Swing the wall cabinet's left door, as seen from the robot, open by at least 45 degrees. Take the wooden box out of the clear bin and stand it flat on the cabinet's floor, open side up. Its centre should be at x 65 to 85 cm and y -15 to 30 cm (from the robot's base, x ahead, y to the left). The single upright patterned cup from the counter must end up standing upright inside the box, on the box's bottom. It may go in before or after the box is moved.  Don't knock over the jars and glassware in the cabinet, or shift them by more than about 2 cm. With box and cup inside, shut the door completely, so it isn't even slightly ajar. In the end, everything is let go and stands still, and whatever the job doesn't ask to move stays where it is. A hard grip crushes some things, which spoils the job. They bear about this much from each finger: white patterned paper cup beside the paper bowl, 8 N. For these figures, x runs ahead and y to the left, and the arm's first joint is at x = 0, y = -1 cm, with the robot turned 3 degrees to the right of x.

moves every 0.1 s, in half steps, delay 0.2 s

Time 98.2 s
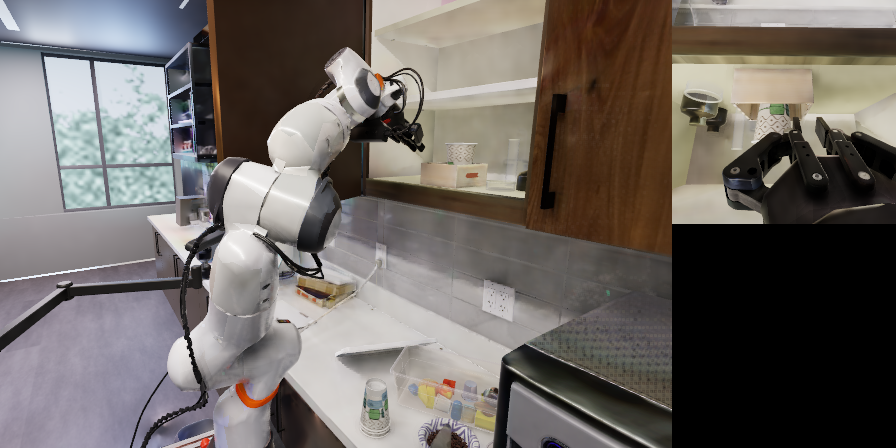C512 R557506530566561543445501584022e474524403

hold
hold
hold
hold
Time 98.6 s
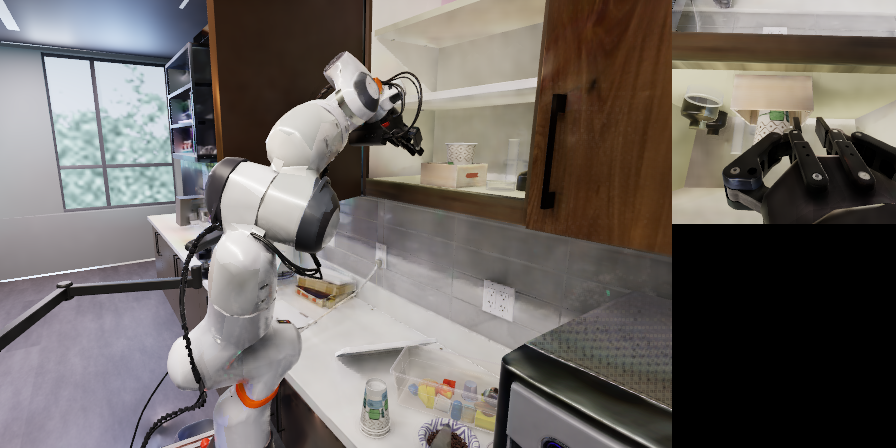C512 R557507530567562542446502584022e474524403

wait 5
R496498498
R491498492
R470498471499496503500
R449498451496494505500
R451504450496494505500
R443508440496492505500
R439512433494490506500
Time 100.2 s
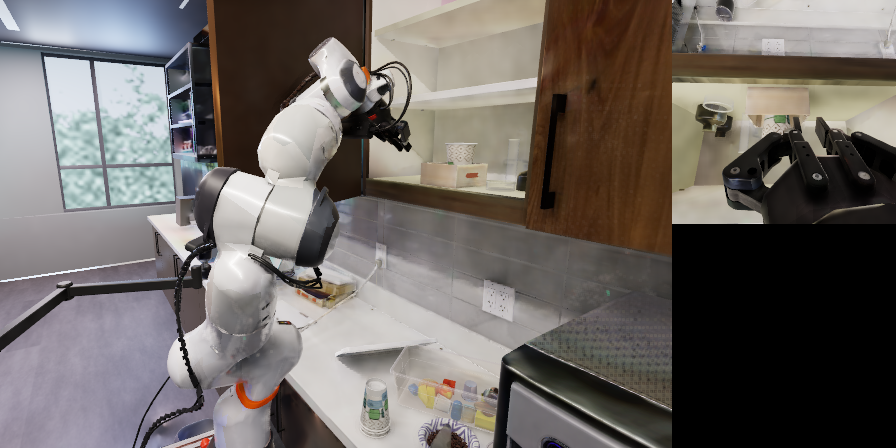C512 R543504517562564544442500582022e473528391

R430518425490486503500
R430520425490486503500
R431520426490486503500
R431520426490486503500
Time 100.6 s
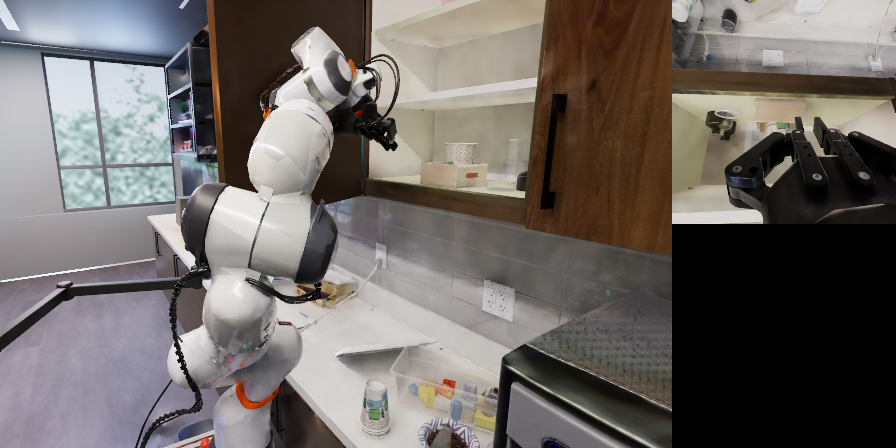C512 R533503506559566546439500579017e473532382

R432520428490488503500
R435518429489488504500
R435518429489488504495
R435518429489488504495
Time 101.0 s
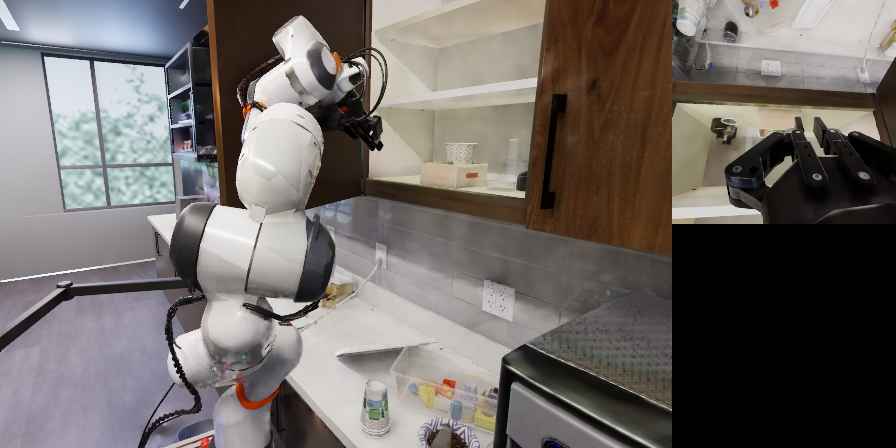C512 R522503495556568547435499576017e472537374

R436518431490488503495
R436518431490488503500
R436518431490488503500
R438518431490488503500
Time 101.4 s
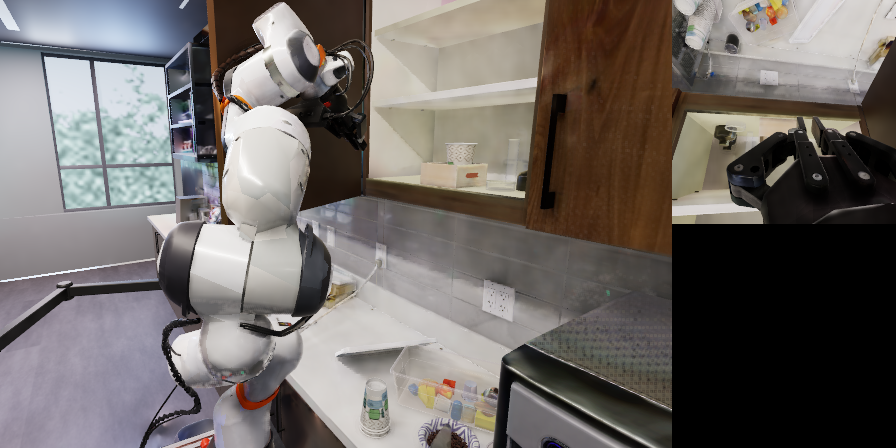C512 R511502485552571548432499574012e470541369

R438516431490488503500
R438516431490486503500
R439514433490488503500
R438512431490488503495
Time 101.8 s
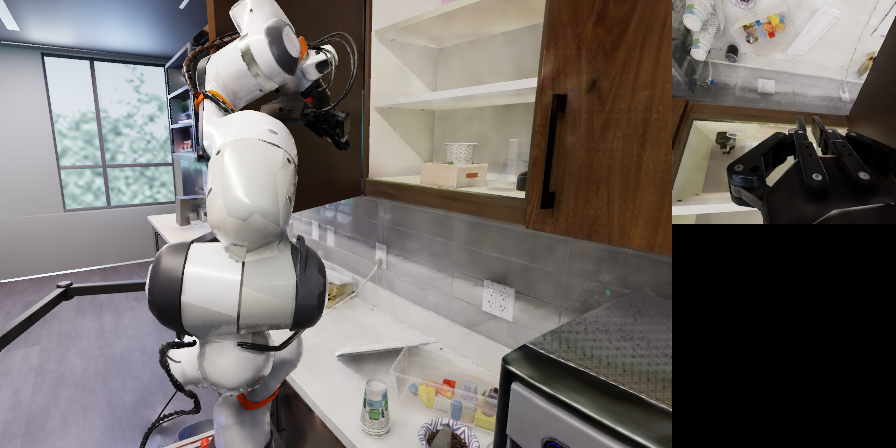C512 R501503474548573549429499570012e469545364

R438510431490488503495
R439506433490488503495
R439504433490488503500
R439502433490488503500
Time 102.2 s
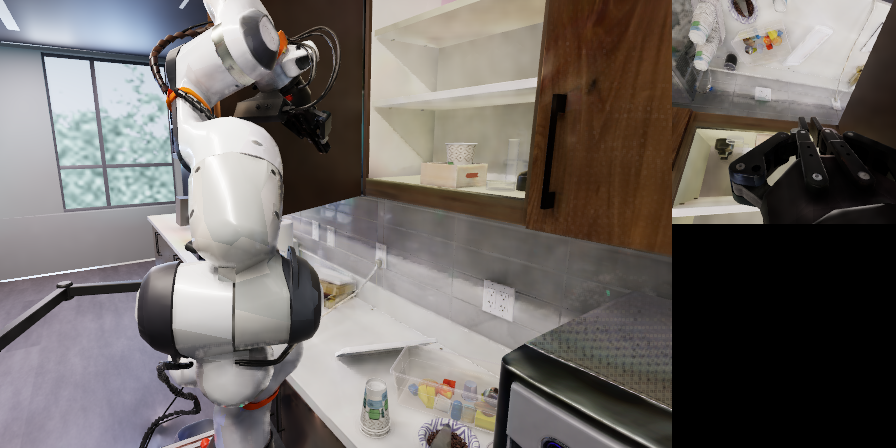C512 R490503463544575550426499567007e468549361

R440502435490488503500
R440500435490488503500
R440500435490488503500
R443500436489488504500
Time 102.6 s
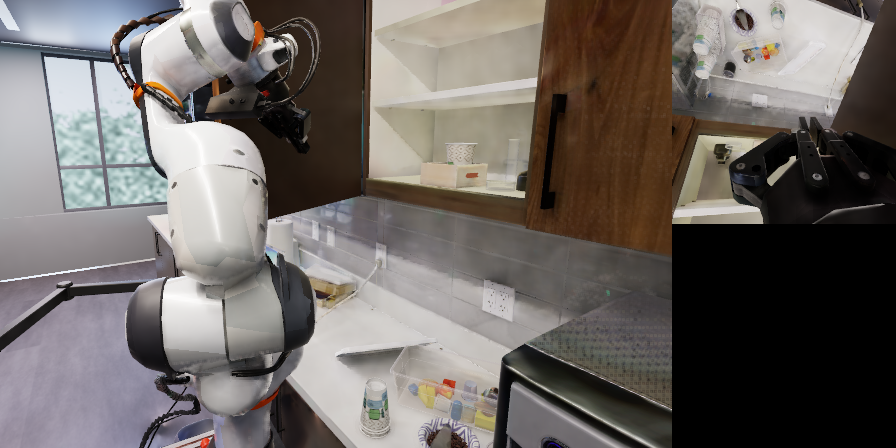C512 R480503453541576550423499564007e466551358

R443500436489488504495
R441498437491488505495
R441498437491488505495
R435486450494492501500
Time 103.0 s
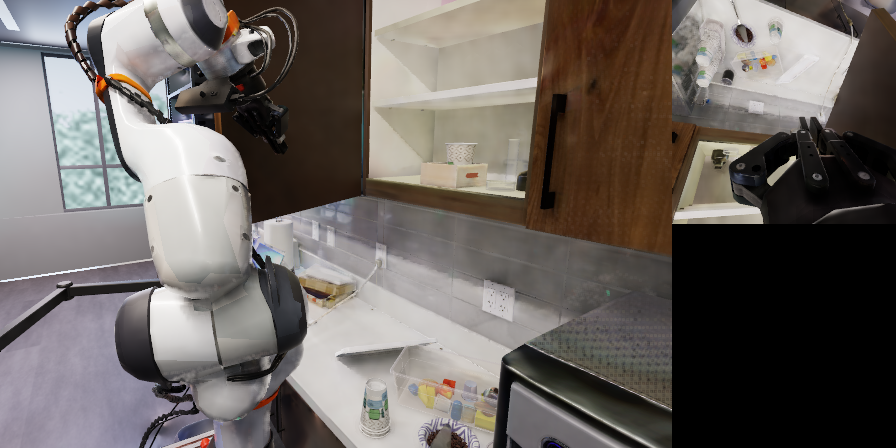C512 R470503442537578550420499561003e463552357

R430476461498498497500
R425468473500504496500
R414450498506514490499
R404434522508522486499
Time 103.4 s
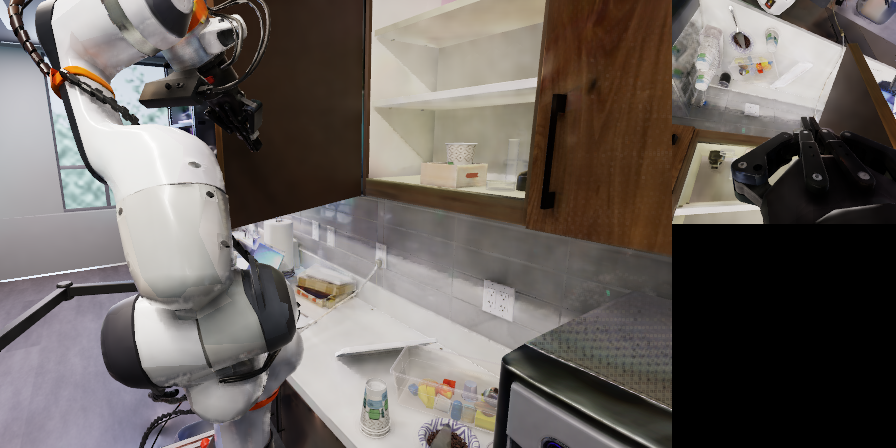C512 R459501433537577552419500558002e458552357

R397416545512530481499
R394404560516536479499
R398394567519538478499
R405388567521540477499
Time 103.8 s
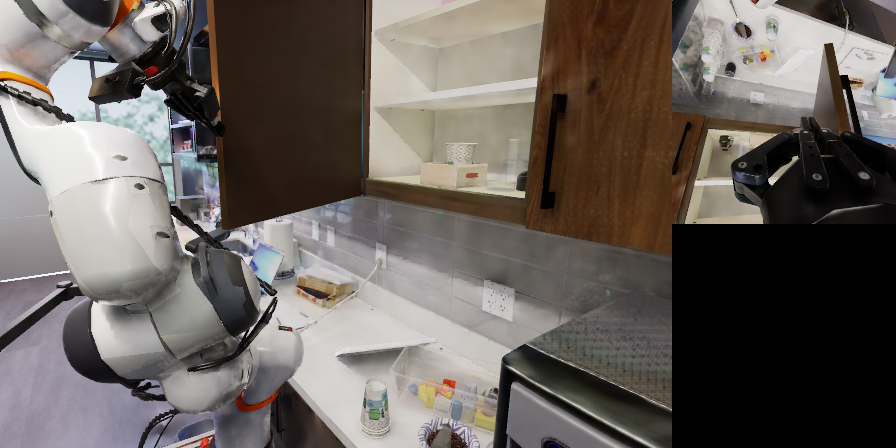C512 R441492434551567554426502567002e444548360

R419390564520540479499
R431396562521538481499
R461414561515540487499
R486430561511540491499e416462619
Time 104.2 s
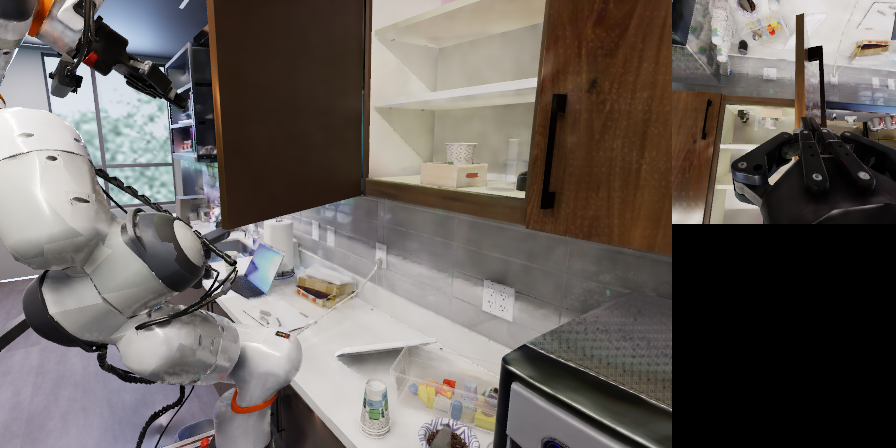C512 R424478443570551550441502581002e425541372

R521450562505542497499
R547464563503544501499
R564476560502544503499
R566482557501542506499
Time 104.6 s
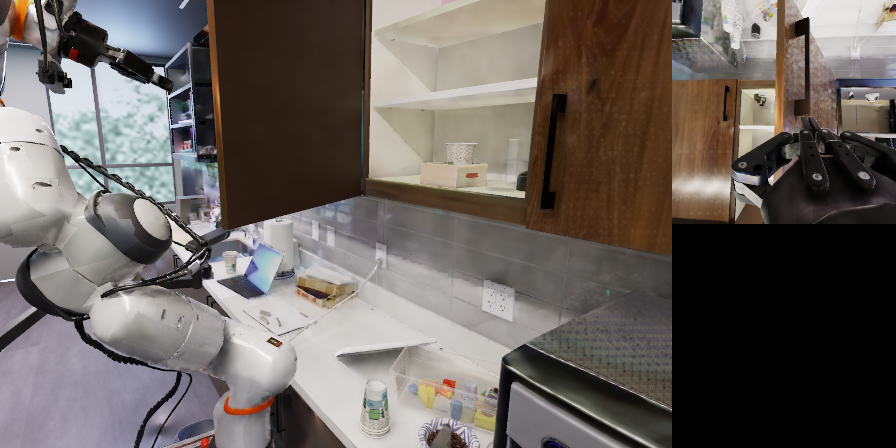C512 R419472452582544537459501591002e412538387

R559486543501532506499
R554486534501528506499
R549486525501524506499
R543488519500522504499
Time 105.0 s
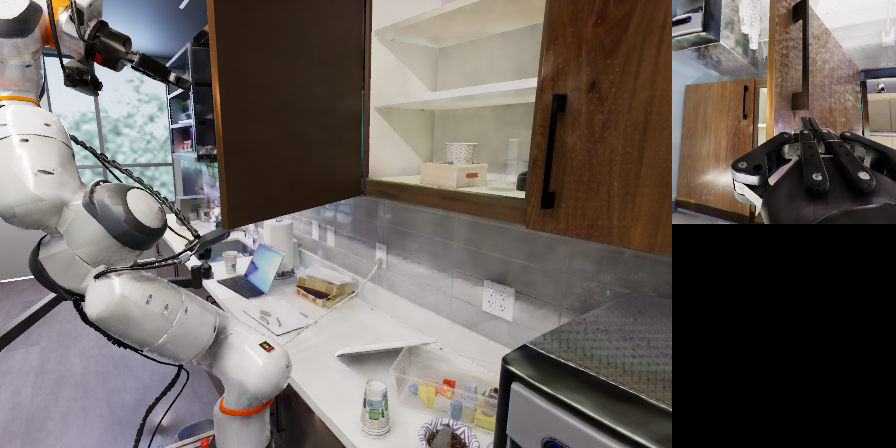C512 R424471460587544522475501597002e407536397

R542488518500518504499
R539488512502514503499
R538488511503514505499
R539488508501514506499
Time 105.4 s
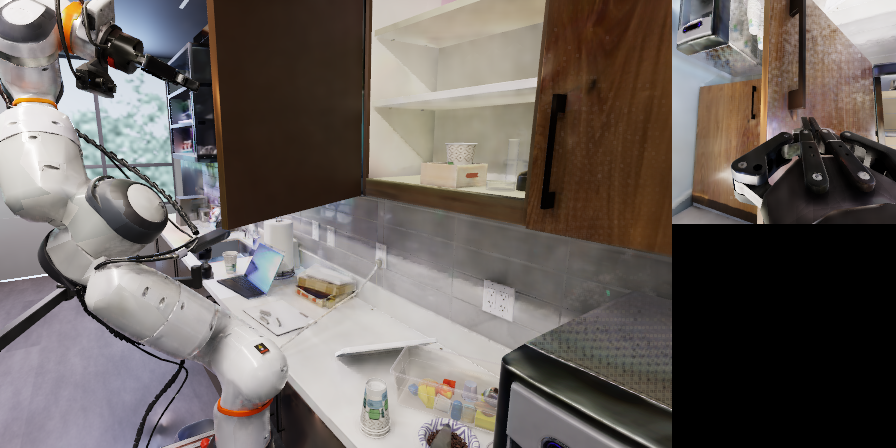C512 R426471464589543514484501599002e405535402

R540488510501514506499
R542488513500516504499
R540486510500512504499
R537488504501510506499
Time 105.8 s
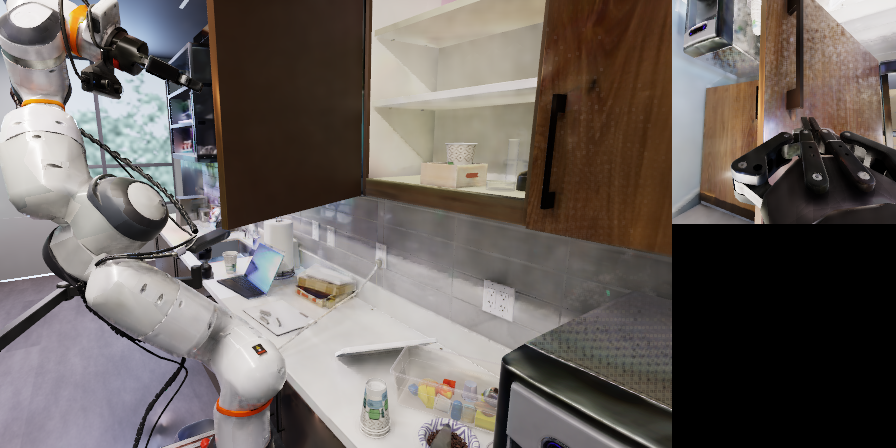C512 R427471466590543510488501599002e404535405

R533488497501506506499
R529488495501504506499
R529488495501504506499
R529488495501504506499
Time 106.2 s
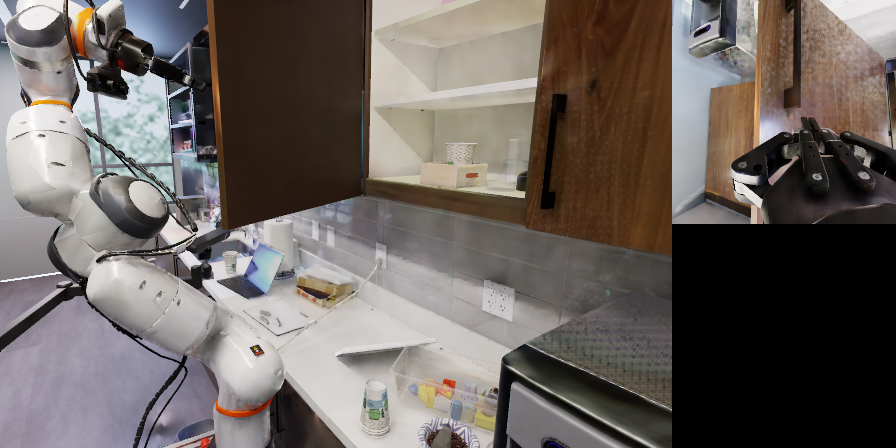C512 R428471467590543508491501600002e404535408

R530490499
R522494502
R512496500
hold
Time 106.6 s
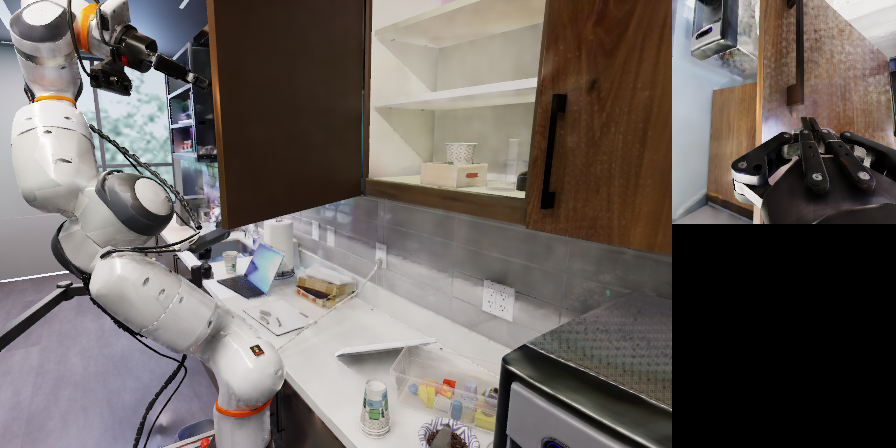C512 R432469466589545507492500600002e406533409

R494502494
R493502495
R494504497
R494504497
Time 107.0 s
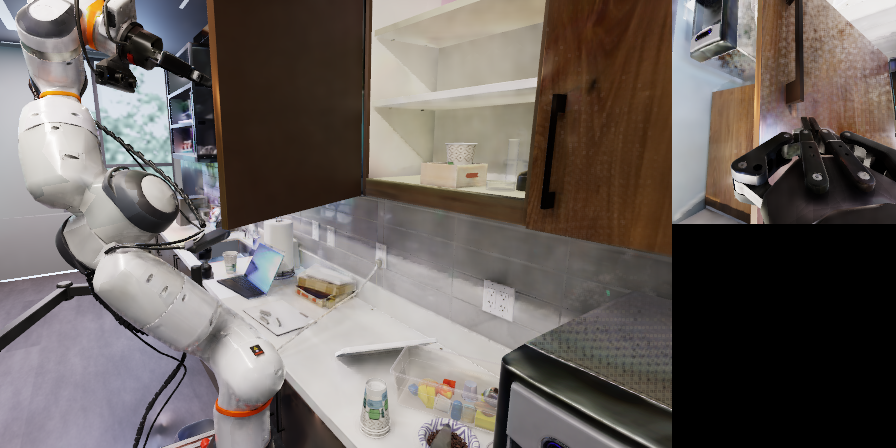C512 R433469467588546507492500600002e407532410

R495504496
R497502495
R498502497
hold
hold
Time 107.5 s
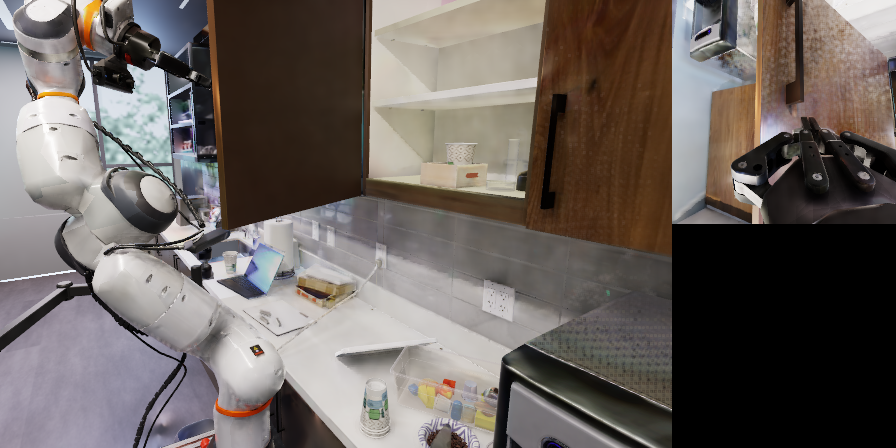C512 R432469466589546507492500600002e407533409

R503502501
R503502501
hold
hold
hold
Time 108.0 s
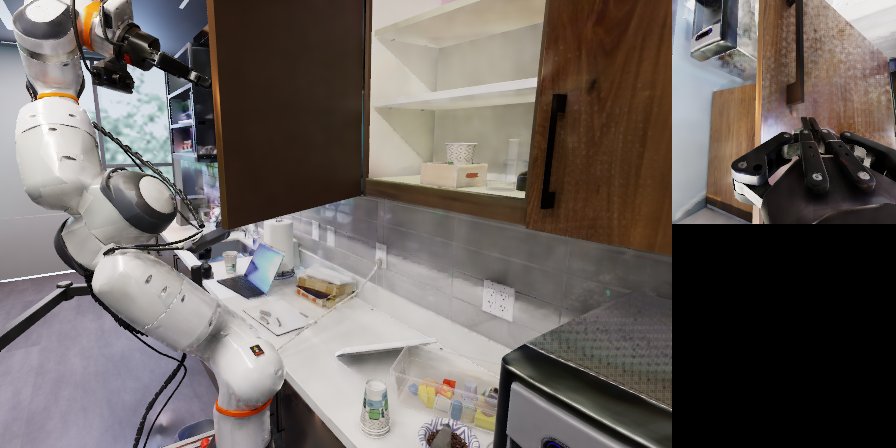C512 R432469466589546507492500600002e406533409

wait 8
R503500501
R504500500
R508500498
R512500498
R518500495
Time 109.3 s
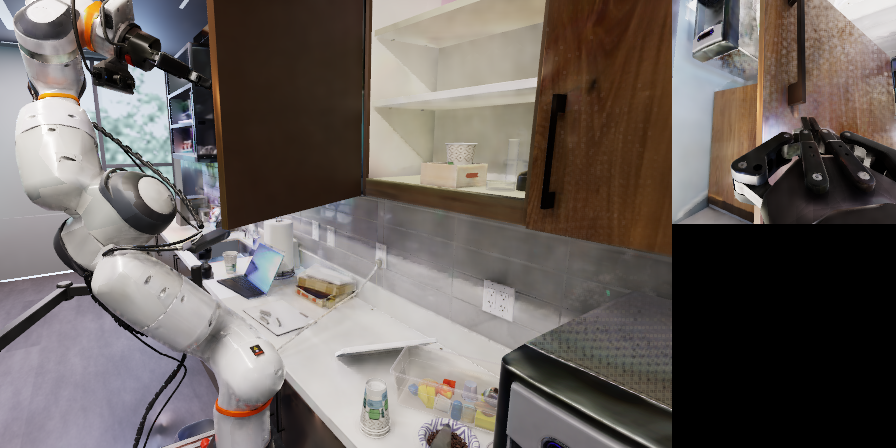C512 R432469466589546506494500600002e406533409

R523502492
R525502491
R526502490499494498499
R526502490499494498499
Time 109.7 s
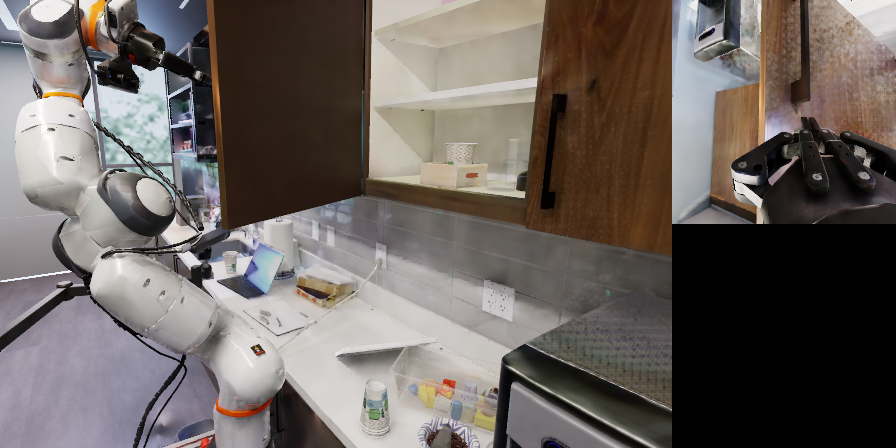C512 R436469464589546505494500600002e407533406

R525504488
R525504488
R524502489
R525502491
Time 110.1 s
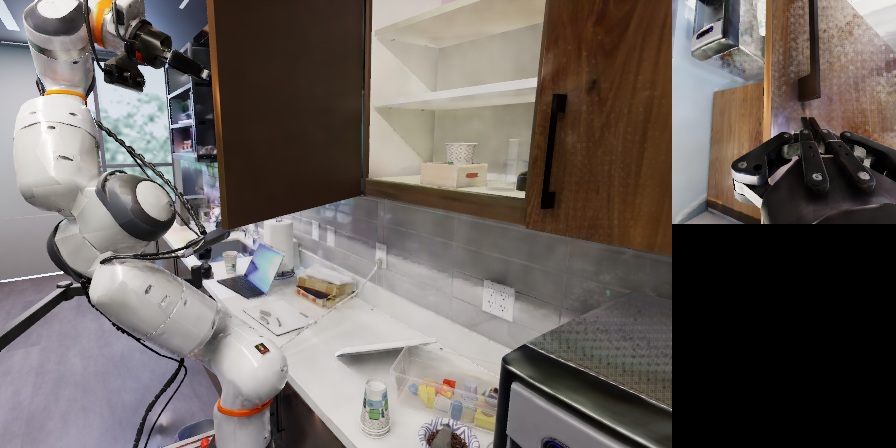C512 R440469462588546507492500600002e409533402

R525502491
R530502488
R534502488500496496499
R540502485500494496499
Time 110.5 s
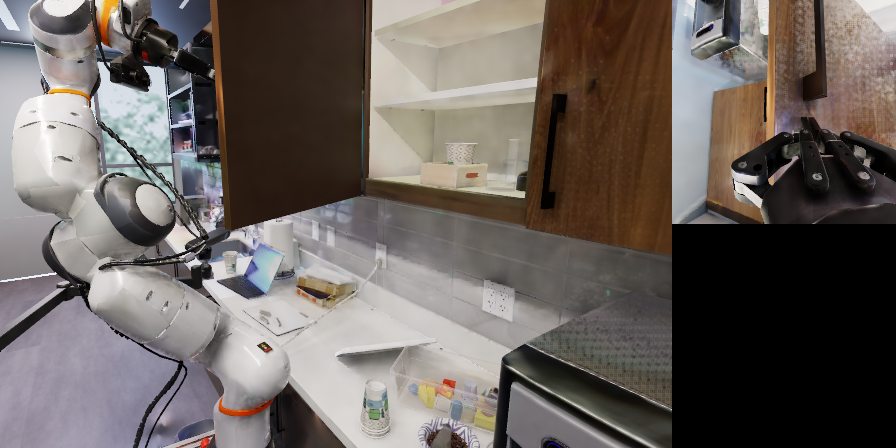C512 R444469460588547507493500600002e410534397

R544502480500492496499
R556502473498492497499
R566502467498490497499
R552502475497490495499
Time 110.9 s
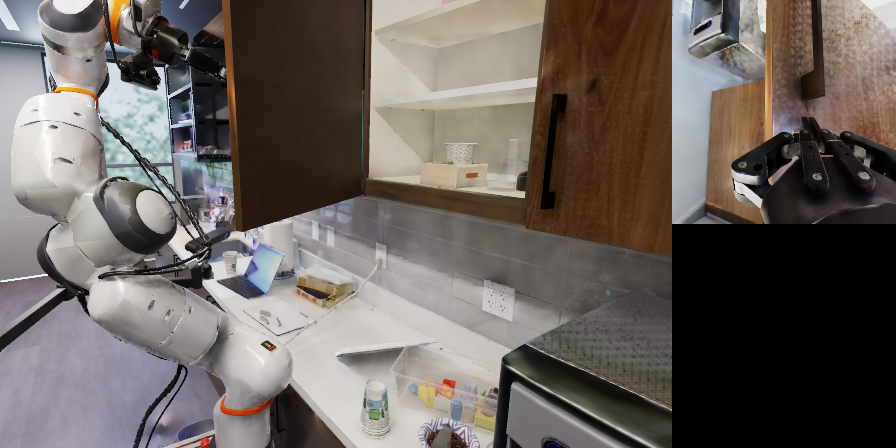C512 R452469456588547509491498600002e413535391

R557504475494490494499
R561502475494490494499
R557502479496490493499
R564500480496488493499
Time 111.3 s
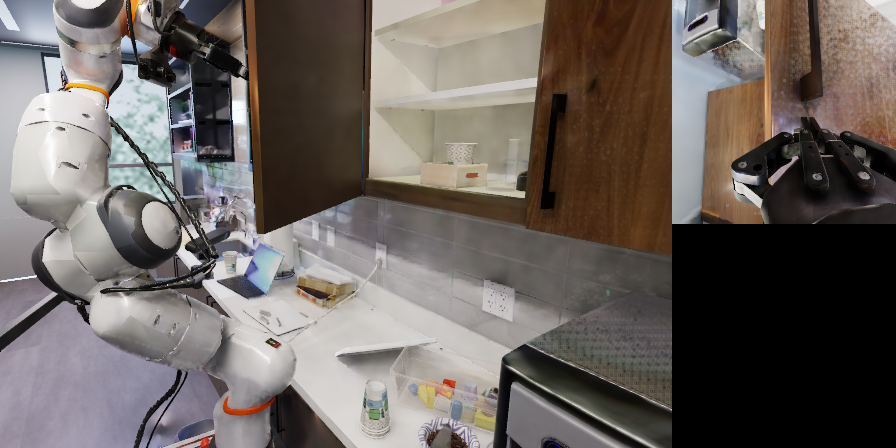C512 R463469451587548511488498599002e418536383

R569500480496488493499
R570500481495486491499
R573500482495486491499
R574498484495486491499
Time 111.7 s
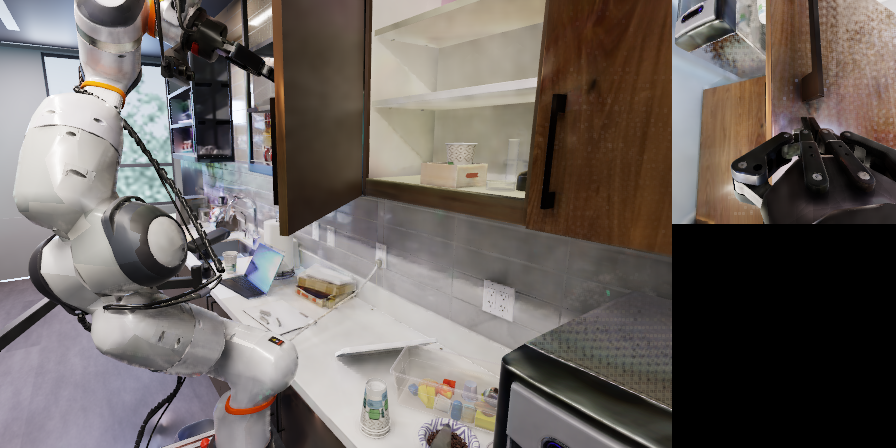C512 R476470447587548515485497599002e422539377

R568498487496486493499
R569496491496488493499
R570492495495488491499
R566490499497488490499
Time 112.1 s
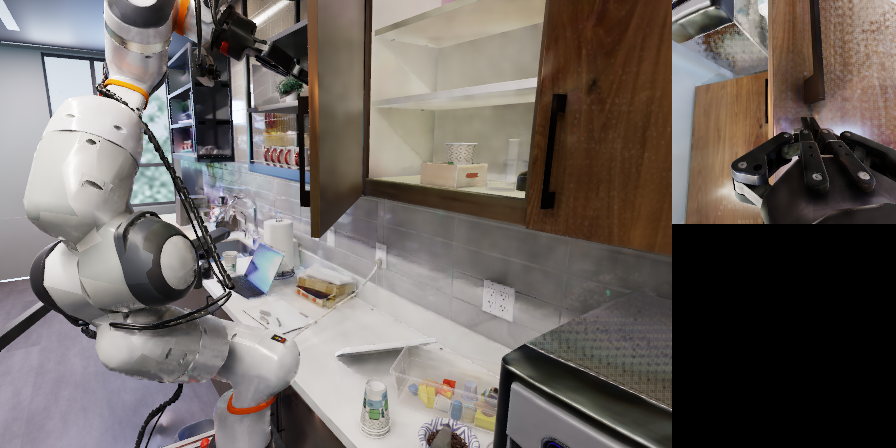C512 R490471442586548518480497598002e428541371

R567490501497486490499
R568488503497486490499
R565486505497486490499
R566484507497486490499
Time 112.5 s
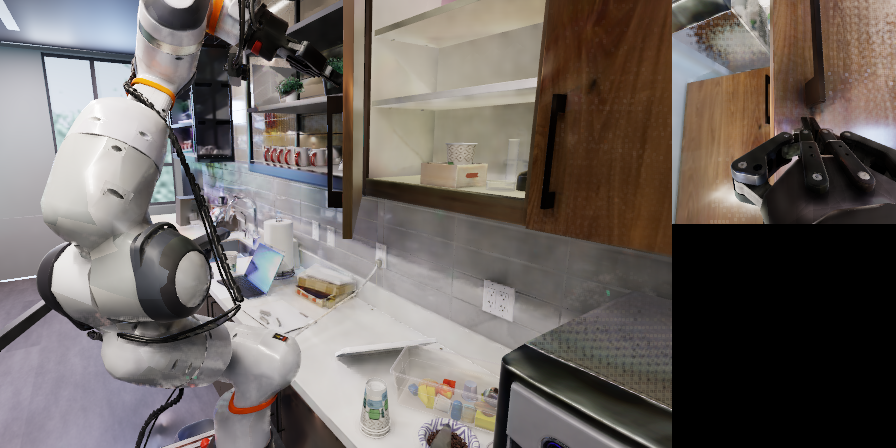C512 R505472440585548522477498597002e433542367

R568484510498486492499
R564482512498488492499
R565480514497488490499
R565476518499488489499
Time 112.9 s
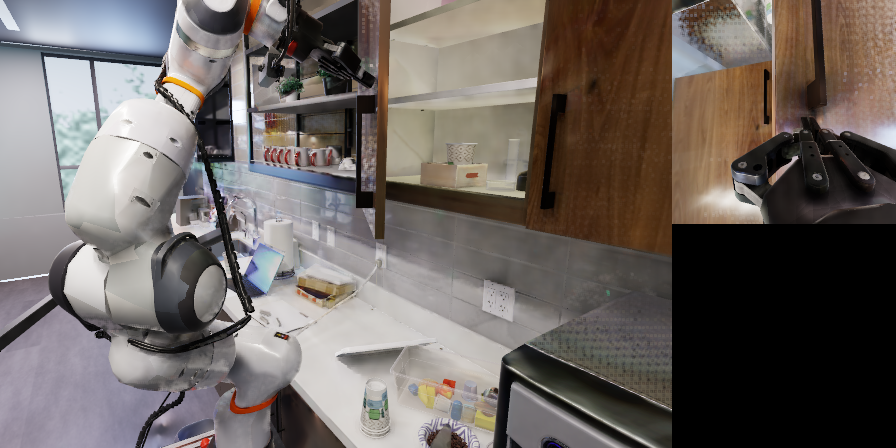C512 R519473439584549525472498596002e439543365

R562474520499488489499
R564472524499488489499
R566470527498488492499
R563468531498488492499
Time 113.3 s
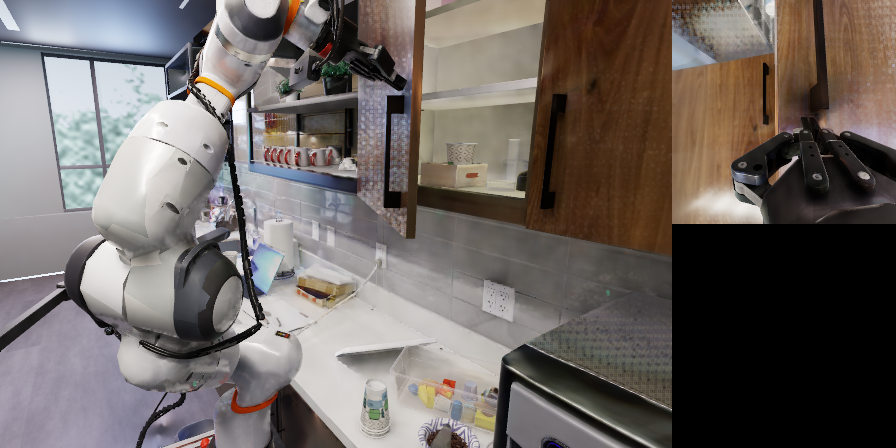C512 R533474439583548529468498595002e445543364

R565464534497488490499
R567458538497490490499
R566454539497492490499
R568450542498492492499
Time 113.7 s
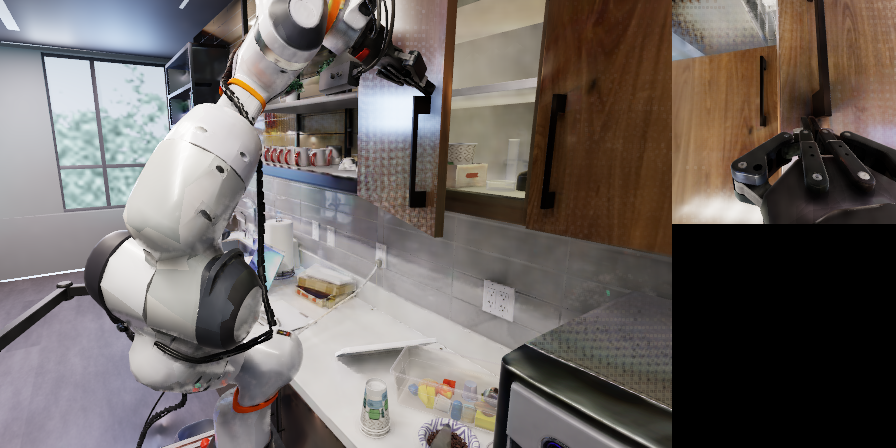C512 R547476441581548534462498593002e451543364

R568446544498492492499
R567444545498492492499
R566444548497492490499
R568442551497492490499
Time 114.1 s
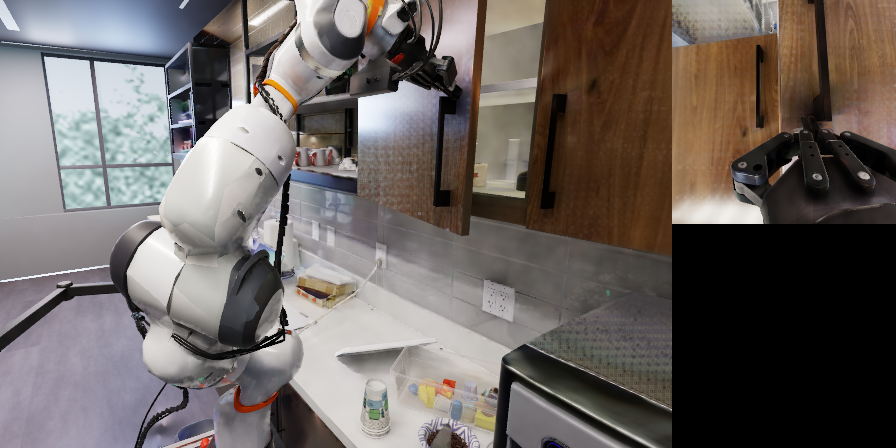C512 R560477444579548538458497591002e458542365

R563442551497492490499
R563442554498492492499
R562440557498492492499
R556438558498494492499
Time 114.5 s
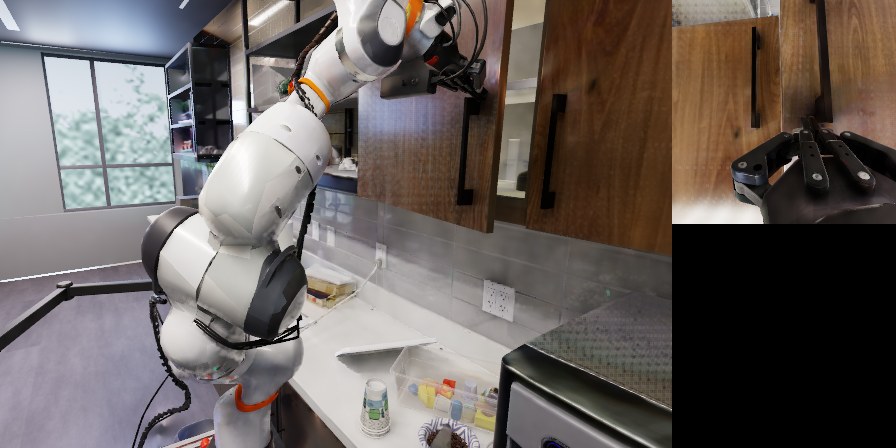C512 R574478449578548541454497589002e466539370

R549434555498494492499
R541432553500494491499
R515428540499496489499
R506428536500496491499
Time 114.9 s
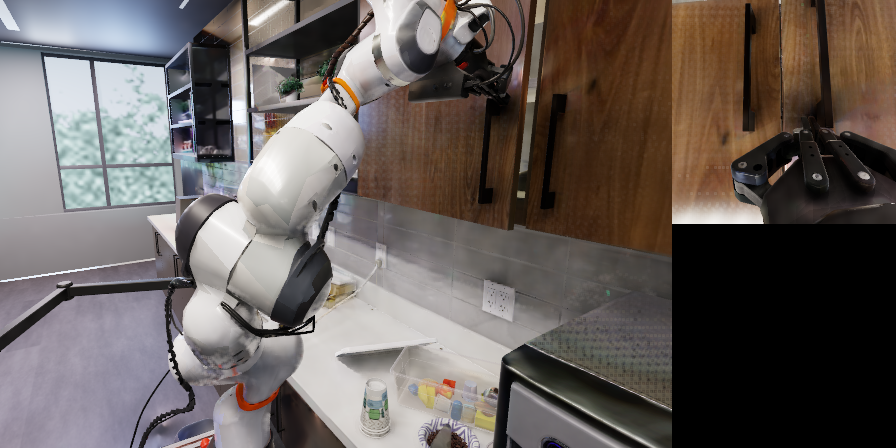C512 R587479455576548543452498587002e473537375

R501428534500498491499
R492428530500498491499
R493430532500498491499
R491430533500498491499
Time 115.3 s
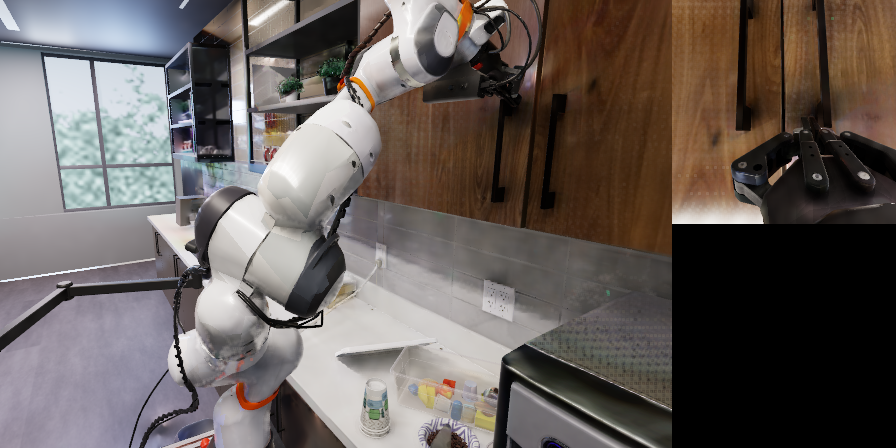C512 R592479458576548544451498587002e477536379

R487430530501498490499
R486430528502498492499
R487430530502496492499
R492430534501498490499
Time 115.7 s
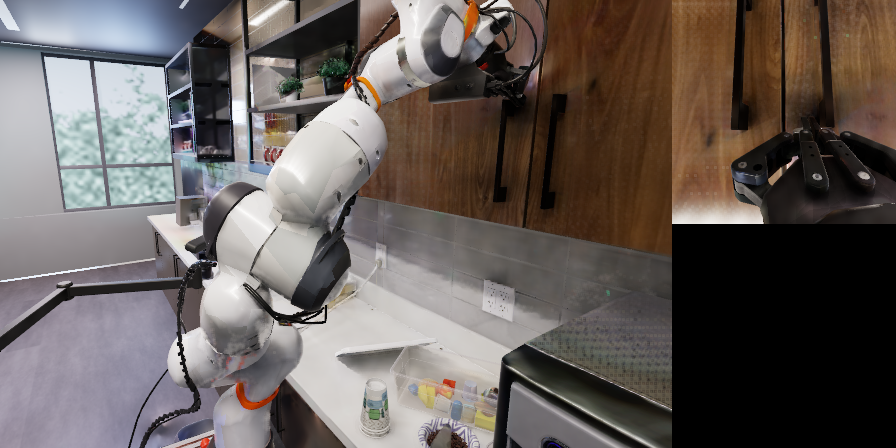C512 R595479459576549543451499587002e478535381

R492430534501498490499
R498430538500498488499
R502430540500498488499
R502430540502498487499
